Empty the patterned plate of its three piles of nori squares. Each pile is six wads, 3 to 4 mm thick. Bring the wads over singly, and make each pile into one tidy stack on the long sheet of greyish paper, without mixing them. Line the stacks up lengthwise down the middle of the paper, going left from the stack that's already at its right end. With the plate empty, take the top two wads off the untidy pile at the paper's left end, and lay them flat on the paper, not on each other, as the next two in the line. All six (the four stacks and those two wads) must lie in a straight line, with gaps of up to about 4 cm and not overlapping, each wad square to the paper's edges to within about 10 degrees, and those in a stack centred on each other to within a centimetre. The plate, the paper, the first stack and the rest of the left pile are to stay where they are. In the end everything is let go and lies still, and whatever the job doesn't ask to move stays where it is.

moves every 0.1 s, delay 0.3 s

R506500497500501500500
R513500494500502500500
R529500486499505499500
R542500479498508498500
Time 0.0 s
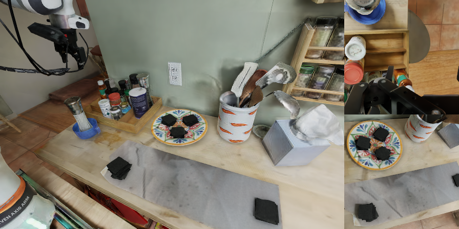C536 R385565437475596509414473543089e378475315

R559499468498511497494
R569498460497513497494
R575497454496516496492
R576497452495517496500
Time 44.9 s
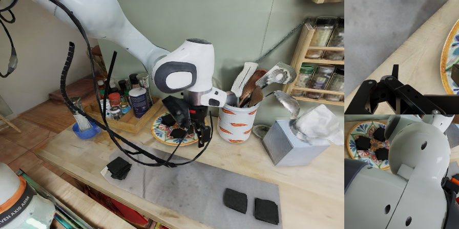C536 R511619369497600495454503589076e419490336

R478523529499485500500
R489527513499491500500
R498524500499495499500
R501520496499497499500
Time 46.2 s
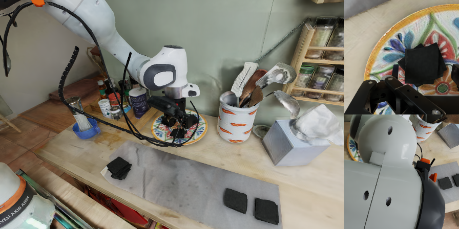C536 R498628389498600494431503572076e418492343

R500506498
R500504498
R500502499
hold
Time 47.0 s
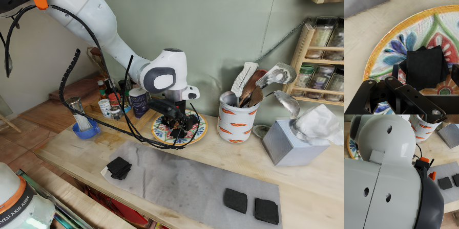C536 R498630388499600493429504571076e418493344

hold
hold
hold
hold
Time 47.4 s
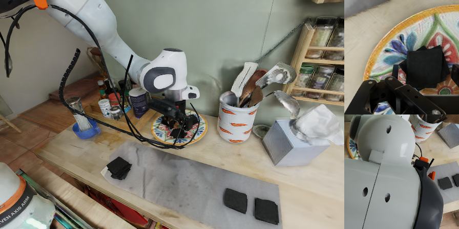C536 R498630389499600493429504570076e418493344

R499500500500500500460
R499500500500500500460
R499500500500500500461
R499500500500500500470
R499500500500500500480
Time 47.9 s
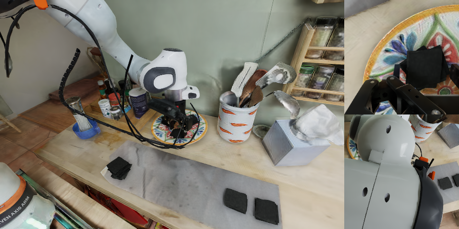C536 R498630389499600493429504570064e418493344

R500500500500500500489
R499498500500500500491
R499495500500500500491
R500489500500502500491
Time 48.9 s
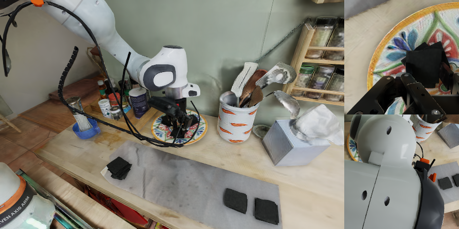C536 R501625388500600494435504576044e417491342

R522481443504541501490
R515489455504534501490
R509494468503528501490
R502496485502518501490
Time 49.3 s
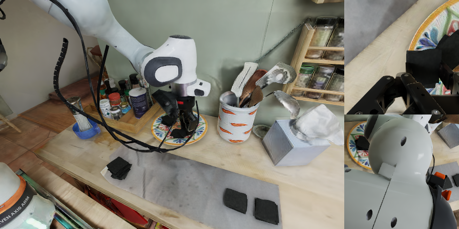C536 R509617372501600498467503595044e415488337

R499497497501510501490
R497497502501506501490
R497497503501504501490
R497497503501503501490
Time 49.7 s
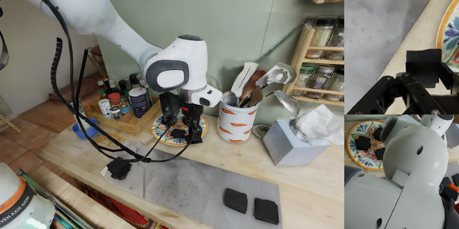C536 R512616364501600499487501599044e415487334

R497497503501503501490
R497497503
R497498502
R497499501
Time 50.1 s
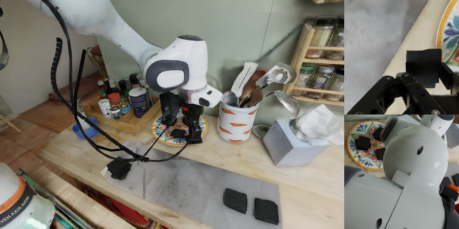C536 R512615364501600499490501600044e415487334

R497500500
R498500499
hold
hold
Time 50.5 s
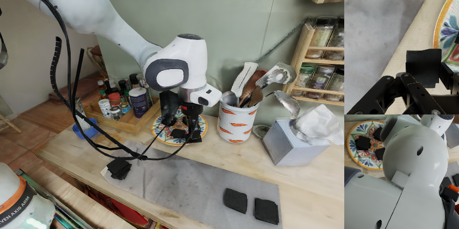C536 R511615365500600500491500600044e415487334

hold
hold
hold
hold
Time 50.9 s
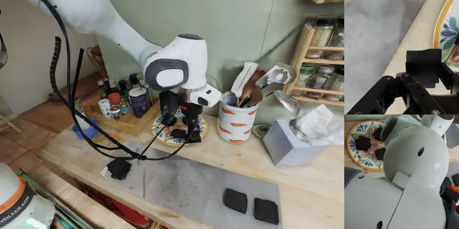C536 R511615364500600500491500600043e415486333

R504498494500501500490
R507497488500502500490
R515493475500506500490
R521490464500509500490
R531488449500513500490
R538487439500516500490
R544490433500517500490
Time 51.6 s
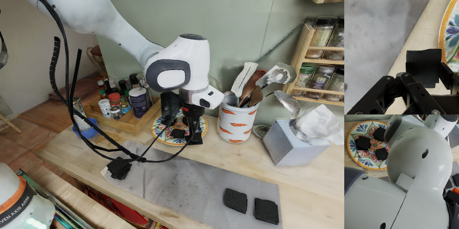C536 R514614357500600500498500600043e416486331

R547494430499518500490
R549505431499517500490
R551516432498516500490
R547533442498513501490
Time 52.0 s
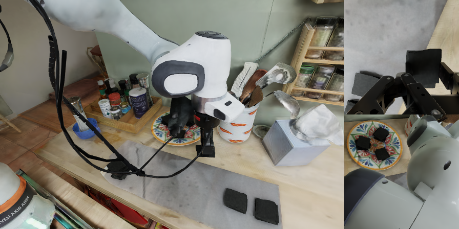C536 R522609338500600502514498599043e419487327

R542546452497510501490
R533550469497506501490
R526549483497503500490
R522540493
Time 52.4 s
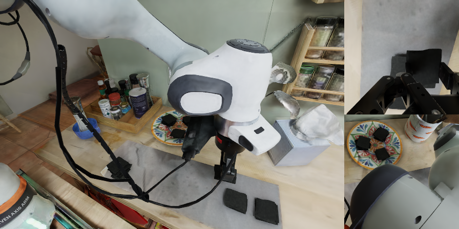C536 R532616317499600502533498594043e428493326

R519532499498499498490
R517522500499498497490
R516516499499498497490
R515510497499497497490
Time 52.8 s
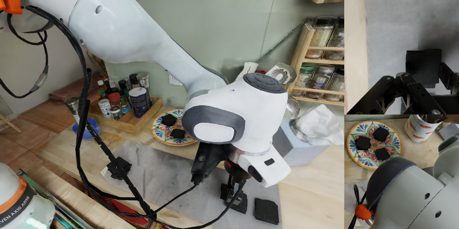C536 R534626315497600501537500593043e434498327

R515507497499497497490
R515505497499497497490
R514505498499497498490
R514506498499497498490
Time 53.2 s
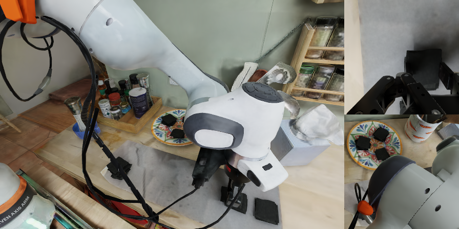C536 R535629315498600501537500593043e436500327

R513506498499497498490
R511506498499498498533
R508505498499499499533
R505503499499499499531
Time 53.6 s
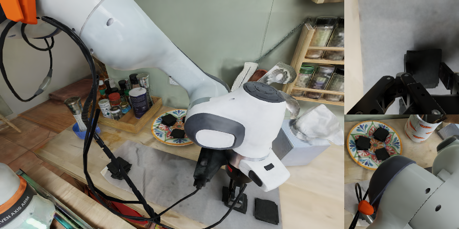C536 R537629314499600501536500593044e437501328

R502500500500500499523
R500499500500500500514
R499498500500500500505
R498498500
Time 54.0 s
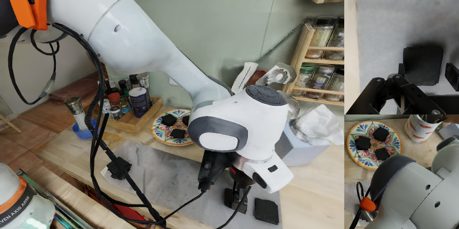C536 R539631314500600500535500594070e438503328

R498498500
R498498500
R498498500
R498498500
R498498500
R498498500
R498498500
R498498500
R497499500
R497499500
R497500500
R497500500
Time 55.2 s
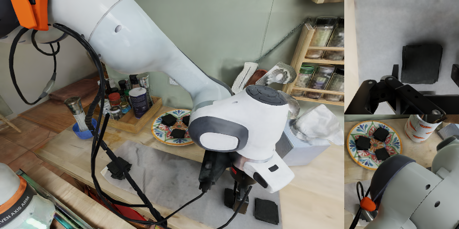C536 R539630314500600500535500594076e438503328

R497500500
R497500500
R497500500
R498500500
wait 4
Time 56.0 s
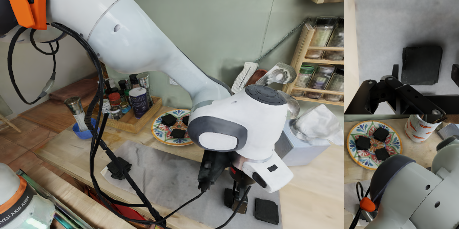C536 R538630314500600500535500594076e438502328

R500493499
R499486500
R492476513
R484469527
R471471548
R461475564498502500500
R454483574498503500500
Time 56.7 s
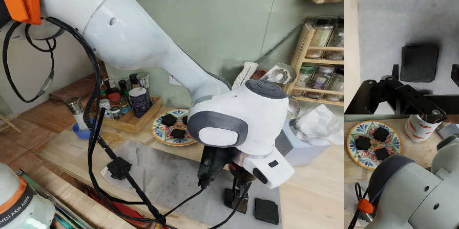C536 R537625317500600500533500594076e434499329

R451489577497503500500
R452494575497503500500
R454497572497504499500
R457500570497504498500
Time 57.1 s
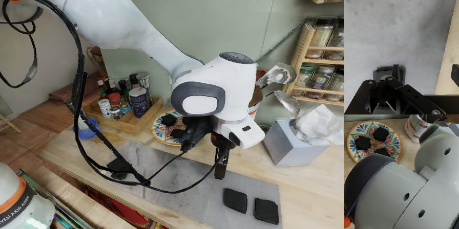C536 R526619339498600499533502594076e425493333

R459502571497504497500
R460506572498503497500
R461510574499503497500
R467517565499503497500
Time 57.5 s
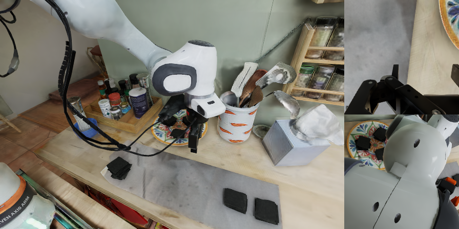C536 R511619363497600495534506594076e416489339

R474523555499503497500
R488526535499503497500
R500529519499503497500
R508525508500503498500
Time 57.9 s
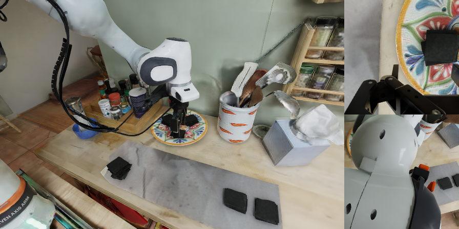C536 R497622385497600494534507594076e412489344

R510520504500503498500
R510514505501503498500
R510511507502503498500
R510509508502503498500
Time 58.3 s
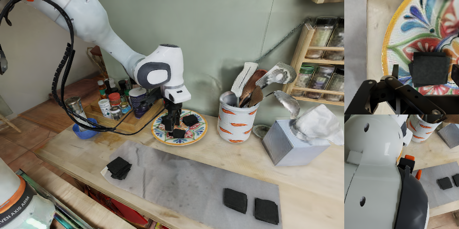C536 R495628387497600492534508594076e412491347

R509509508502503498500
R509509508502503499500
R508509508502503499500
R508508509502503499500
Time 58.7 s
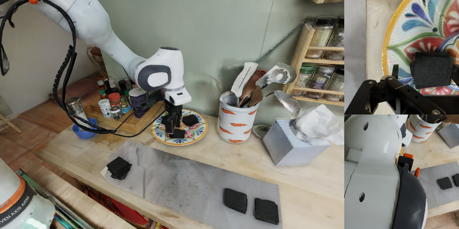C536 R495629387498600492534508594076e412492348

R508508509502503499500
R509508509502503499500
R509508509502503499500
R508507508502503499500
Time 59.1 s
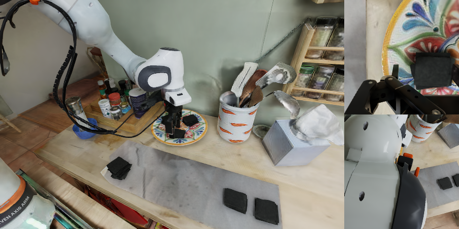C536 R495629387498600491534509594076e413493349

R507505506
R504503504
R502500502
hold
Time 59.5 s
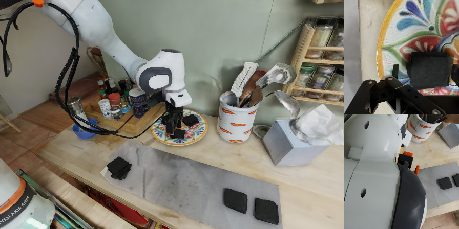C536 R497631389498600493536507593076e414494349

hold
R499498499
R498499499
R498499499
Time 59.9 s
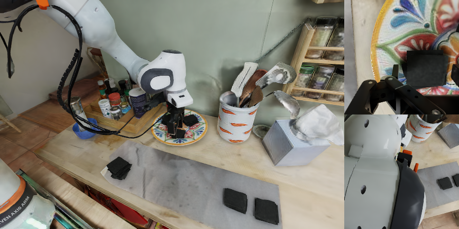C536 R497632389499600494537506593076e415494350

R498499499
R498499499
R498499499
R498499499
R498499499
R498499499
R498499499
R498499499
R498499499500500500460
R497499499500500500460
R497499499500500500461
R498499499500500500470
R499499500500500500479
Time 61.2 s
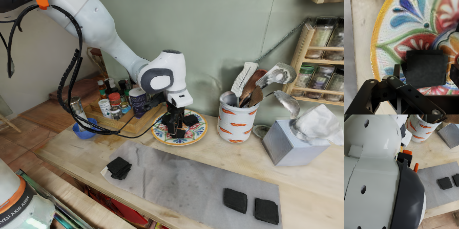C536 R497632389499600494537506593059e415494350

R499501500500500500485
R499499500500499500485
R500496501500499500485
R500489501
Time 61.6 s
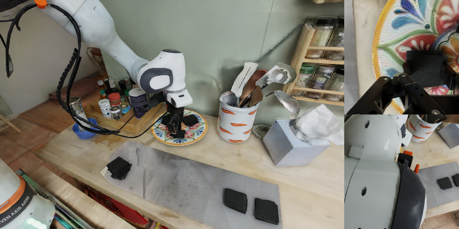C536 R497631389498600494537506593049e414494349

R501483500500498500490
R503473494500492500490
R505465488501486500490
R516463467501478500490
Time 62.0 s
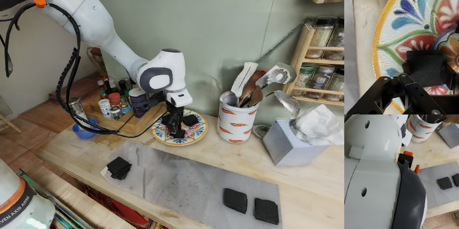C536 R497629390499600495536505593049e413492348

R526463447502473501490
R532472435502472501490
R533480432502471501490
R525489447501476501490
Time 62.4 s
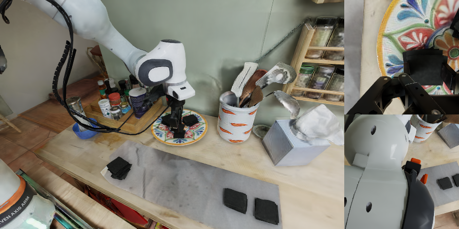C536 R500620386500600498522502598049e412489343

R517495463501480501490
R508499482500486501490
R503500494500491501490
R500500500500495501490
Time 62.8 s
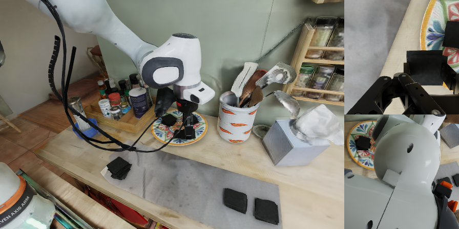C536 R510615366501600500497500600049e413486335

R500500501500496501490
R501500500500497501490
hold
hold
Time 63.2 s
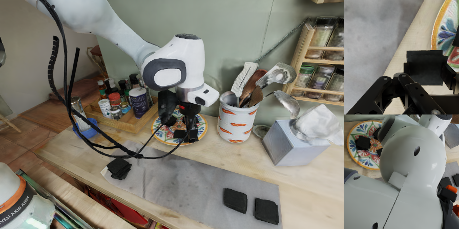C536 R510615365500600500492500600049e414486334

R502500500
R503499500
R503499500
R503499500
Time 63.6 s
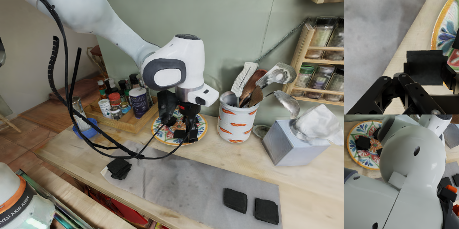C536 R509615365500600500491500600049e414486334

R502500500
hold
hold
hold
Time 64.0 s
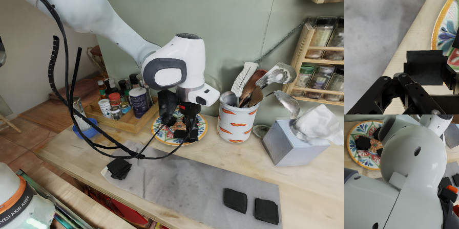C536 R510615365500600500491500600049e414486334

R504500495500502500490
R507498489500504500490
R515495475500508500490
R522492463500512500490
R531490447499516500490
R537489436499519500490
R541493430499521500490
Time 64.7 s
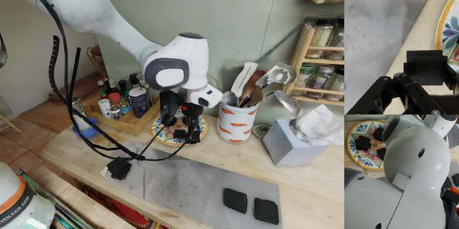C536 R513613360499600501496499600049e415486332

R543497428499523500490
R544506429498523500490
R544513430498522500490
R540528440498520500490
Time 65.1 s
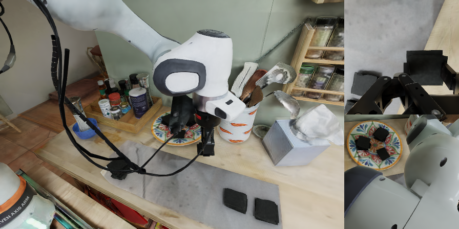C536 R523610339500600502515498599049e419488329

R536539448498518500490
R527545466497513500490
R520545480497509500490
R515537492497505499490
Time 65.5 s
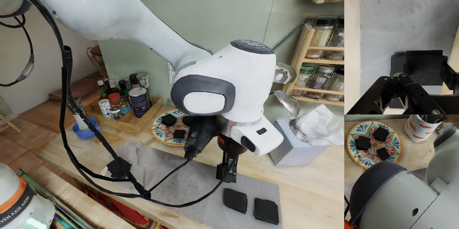C536 R533614318500600503535497594049e428493327

R512529498498503498490
R511519500498502497490
R509513499498501497490
R508507498499501497490
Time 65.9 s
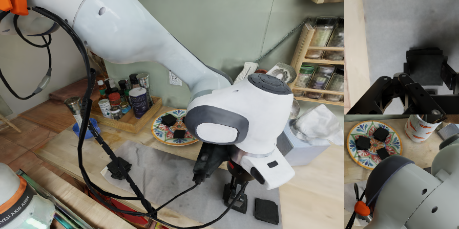C536 R536626314497600501541500591049e435499328

R508503498
R507502497
R507501497
R506502498
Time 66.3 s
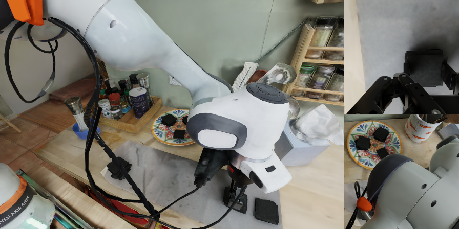C536 R536629314498600501541500591049e437502329

R506502498
R505502498499501498527
R503502499499501499527
R501501499499501500526
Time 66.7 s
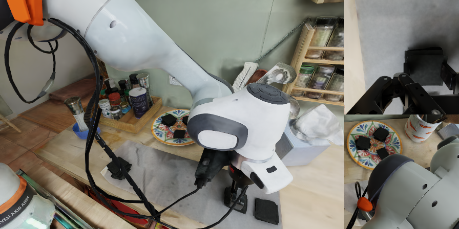C536 R537629314499600501542499591049e437502329

R501500500499501500518
R501500500500501500509
hold
hold
